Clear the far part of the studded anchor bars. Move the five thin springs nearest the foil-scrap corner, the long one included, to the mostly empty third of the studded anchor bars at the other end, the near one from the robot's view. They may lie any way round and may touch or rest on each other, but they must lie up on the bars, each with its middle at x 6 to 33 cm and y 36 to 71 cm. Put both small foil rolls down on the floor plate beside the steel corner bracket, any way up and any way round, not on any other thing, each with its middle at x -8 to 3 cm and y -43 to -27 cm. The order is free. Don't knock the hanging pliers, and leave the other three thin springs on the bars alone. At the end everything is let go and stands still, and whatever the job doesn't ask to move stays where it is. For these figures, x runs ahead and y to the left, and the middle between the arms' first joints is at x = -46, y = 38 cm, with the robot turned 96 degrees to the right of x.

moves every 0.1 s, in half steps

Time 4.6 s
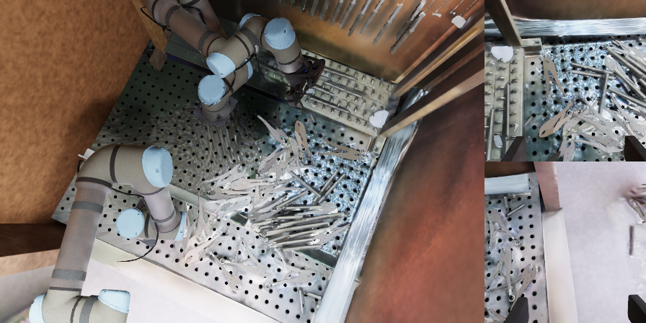C579 R446761155542588477452500412087 L555761356542587475452498412087

L505516507501500502500
L510530513502498504500
L523566527506496508500
L531590537508496514500
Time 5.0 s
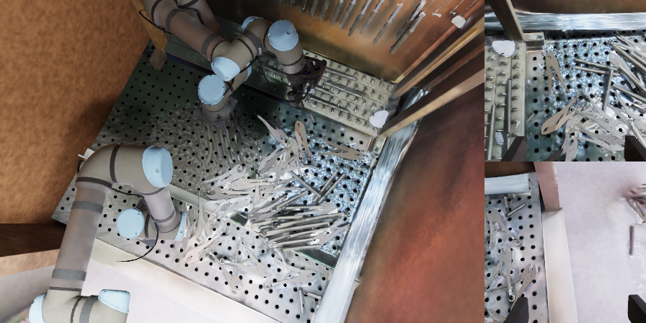C579 R446761155542588477452500412087 L557768359540589478453499412087

L543620549510496518500
L546630554511494519500
L547638558511494519500
L547638558511494519500
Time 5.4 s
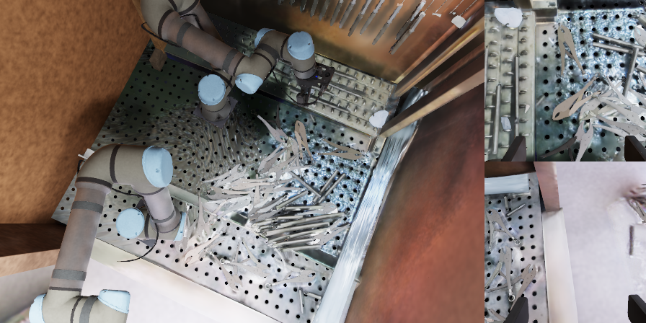C579 R446761155542588477452500412087 L566791369529594485457499410087

L549638557509494520500
L549638557509492520500
L547638558510492522500
L547638558509494520500
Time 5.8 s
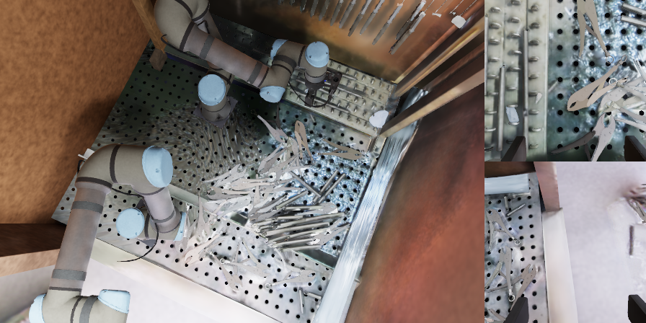C579 R446761155542588477452500412087 L575816380517598492461499408087

L546638556509494520500
L547638558509494520500
L542626551509494520500
L541612550508494518500
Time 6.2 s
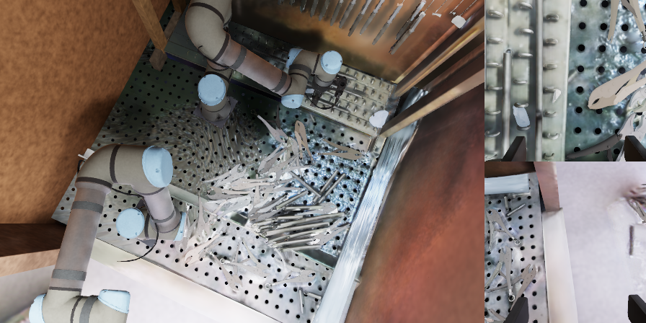C579 R446761155542588477452500412087 L583840390505600498464500407087

L530582535506496513500
L522558525504498509500
L511526510
L504510505
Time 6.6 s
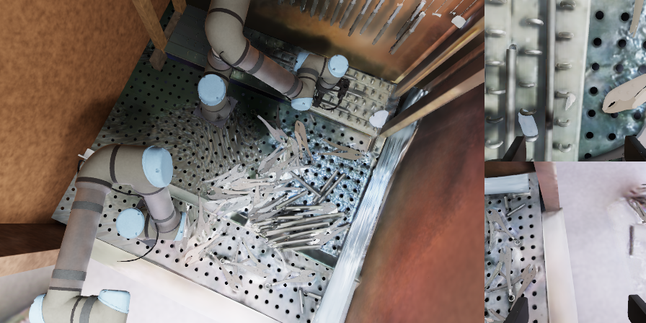C579 R446761155542588477452500412087 L586850394499600500466500406087

hold
hold
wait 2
L502504499499492498460
L502508499499486498460
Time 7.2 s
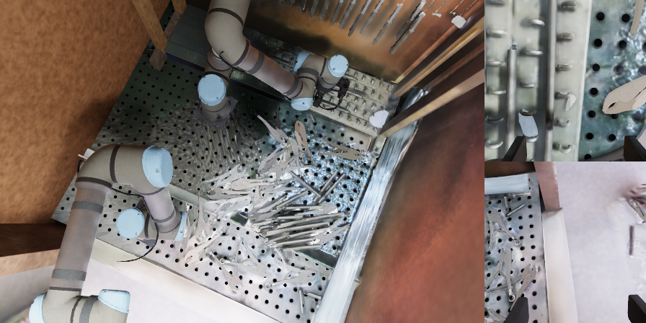C579 R446761155542588477452500412087 L586850394500600500468500405078

L502514499500480500460
L500516500501478502475
L500518500501476502491
L502516499500476500500
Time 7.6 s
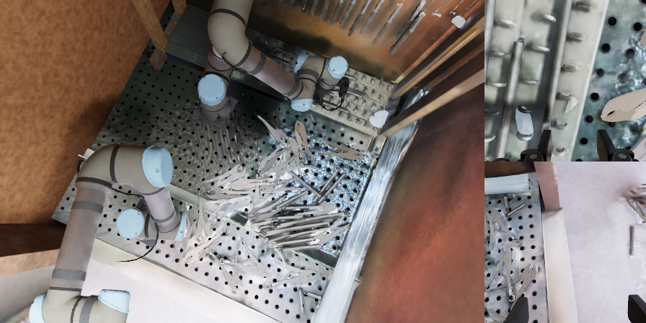C579 R446761155542588477452500412087 L587853394500600500482500402044

L500518500500476500500
L500516500500476500500
L500516500500476500500
L500516500500476500500
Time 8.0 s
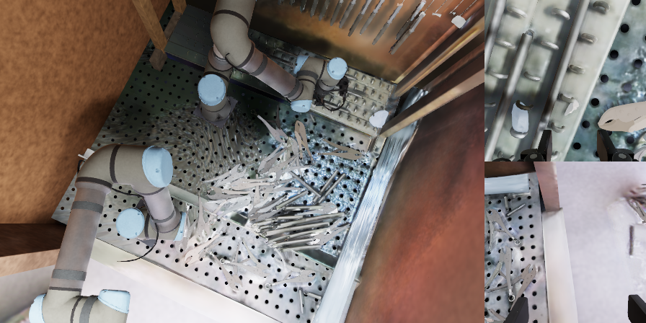C579 R446761155542588477452500412087 L587855394500600500496500400044

L499518498500476500500
L499518498500476500500
L501518497498476501500
L501518497498476501500
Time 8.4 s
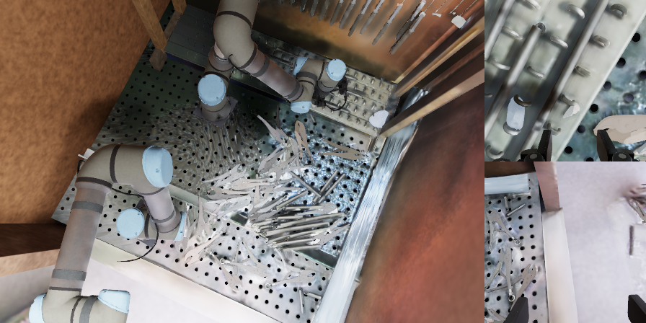C579 R446761155542588477452500412087 L587858393500600500512500401044

L500516500500476500500
L502516499500476500500
L500516500501476502500
L501518497501476502500
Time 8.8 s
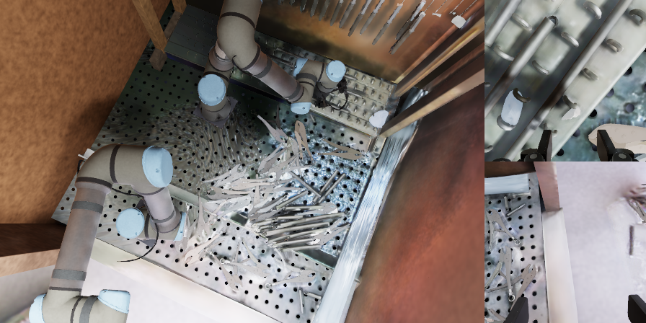C579 R446761155542588477452500412087 L587861393500600500527500404044

L502516499500476500500
L502516499500476500500
L500518500500476500500
L500516500500476500500
